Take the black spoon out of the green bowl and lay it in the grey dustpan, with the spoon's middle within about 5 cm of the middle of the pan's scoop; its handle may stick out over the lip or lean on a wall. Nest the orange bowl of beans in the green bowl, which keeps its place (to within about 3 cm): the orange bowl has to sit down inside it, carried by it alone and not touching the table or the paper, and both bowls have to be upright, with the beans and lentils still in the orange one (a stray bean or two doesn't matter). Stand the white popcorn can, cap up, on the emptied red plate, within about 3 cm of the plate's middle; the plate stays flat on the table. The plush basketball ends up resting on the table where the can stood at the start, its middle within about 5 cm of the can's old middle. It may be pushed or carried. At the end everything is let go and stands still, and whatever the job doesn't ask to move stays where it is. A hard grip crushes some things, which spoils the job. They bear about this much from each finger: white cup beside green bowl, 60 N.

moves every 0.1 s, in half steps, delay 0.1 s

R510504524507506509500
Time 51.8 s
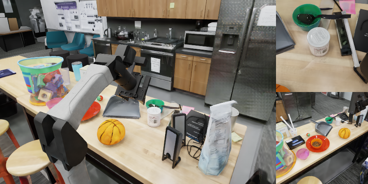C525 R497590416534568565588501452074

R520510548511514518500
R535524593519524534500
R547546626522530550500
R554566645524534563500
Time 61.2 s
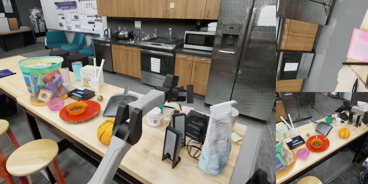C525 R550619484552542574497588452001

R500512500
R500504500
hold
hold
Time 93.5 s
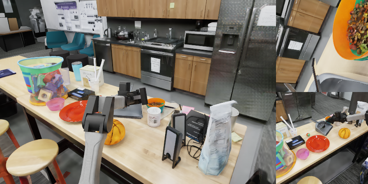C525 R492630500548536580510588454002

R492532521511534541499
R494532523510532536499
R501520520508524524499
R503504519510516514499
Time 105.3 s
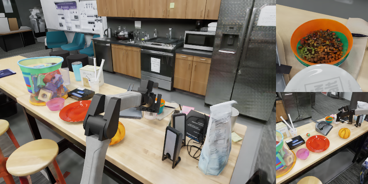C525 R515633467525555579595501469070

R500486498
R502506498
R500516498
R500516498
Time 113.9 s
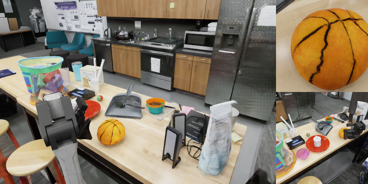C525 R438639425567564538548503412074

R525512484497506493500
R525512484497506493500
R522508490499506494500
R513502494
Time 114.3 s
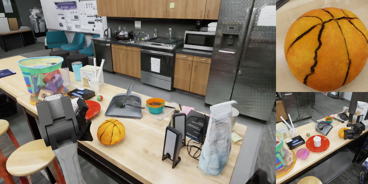C525 R440640424569563536546501411074

R507498497
R502498498
hold
hold
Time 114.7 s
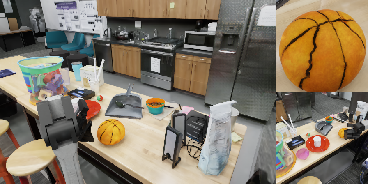C525 R442641424570562535545501410074

hold
R517512507
R534526516
R548528518
R548520516496496499500
R548504518496492499500
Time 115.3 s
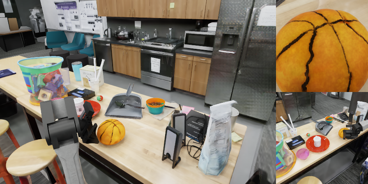C525 R447646427571562534542503409074

R547492520496492499500
R555484522494492499500
R560486527494492499500
R562488527494492499500
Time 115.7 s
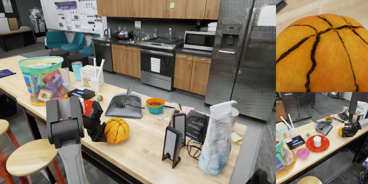C525 R457647432572561534541503409074

R562490527494490501500
R562490527494490501500
R562492527494488501500
R560492529492488501500
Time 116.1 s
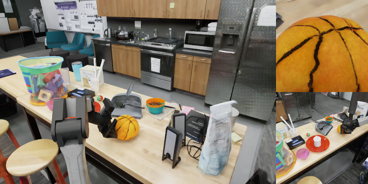C525 R469647437572560534540503409074

R560496531492488501500
R559496535492488501500
R560498543494488501500
R558500551494488501500
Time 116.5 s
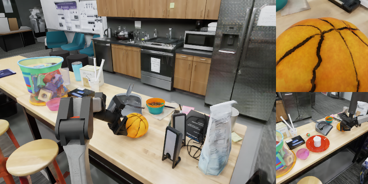C525 R481646440572560534541502409074

R559496555498490502500
R559492557498490502500
R561490557500490502500
R561490559500488502500
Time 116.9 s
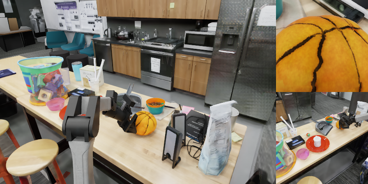C525 R493647445572561532541500409074

R563492560500488502500
R555492556500488502500
R548492553502490500500
R525492543502490500500
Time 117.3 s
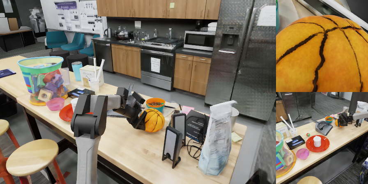C525 R504647451572562532541499409074

R508492534504490501500
R499492528504490501500
R499492528504492501500
R498494526504492503500
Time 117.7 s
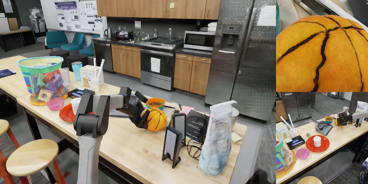C525 R506647453571562533542499409074

R500494524504494503500
R499494520504494501500
R500496514
R501498506
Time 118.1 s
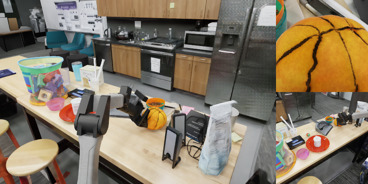C525 R506646455570562536545501411074

hold
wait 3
R481490493
R462482483
R447458466
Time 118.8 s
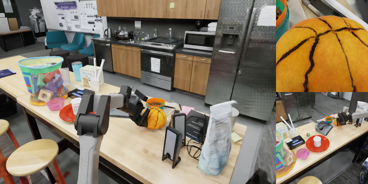C525 R506646455570562536546500411074

R435434452
R437400442507502497500
R449380432511504498500
R466396439511506496500
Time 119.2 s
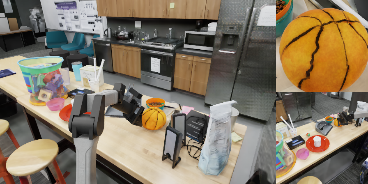C525 R497639449568565534547497412074

R476414453511506496500
R482444473509504495500
R486460485509502497500
R490466490509502497500
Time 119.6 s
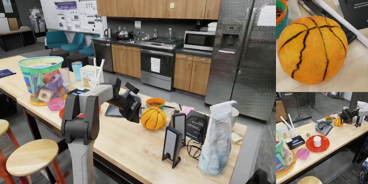C525 R495630443569564534546498411074

R490466490509502497500
R490466490509502497500
R490466490509502497500
R491468492509502497500
R495480495505502497500
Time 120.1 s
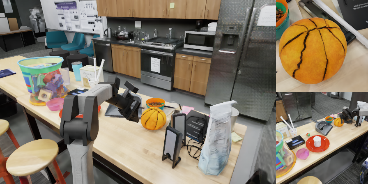C525 R494628443569563535546500411074

R499494496
hold
R500504500
R500504500
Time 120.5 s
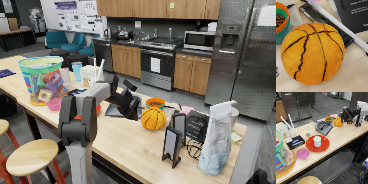C525 R493625442570561536545501411074

R500504500
R500504502
R500504502
R500504502
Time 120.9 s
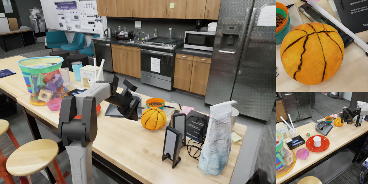C525 R493625442570562536545501411074

R500504502
R500504502
hold
hold
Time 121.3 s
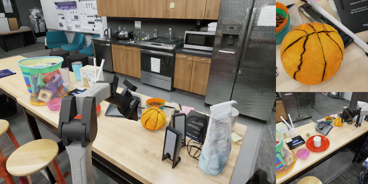C525 R493625442570562536545501411074

R500504502
R500504502
R500504502
R500504500
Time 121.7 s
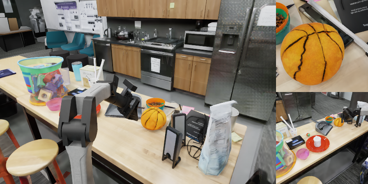C525 R493625442570561536545501411074

R500504500
R500504500
R500504500
R500504500
R500504500
hold
R500504500
hold
R500504500
done
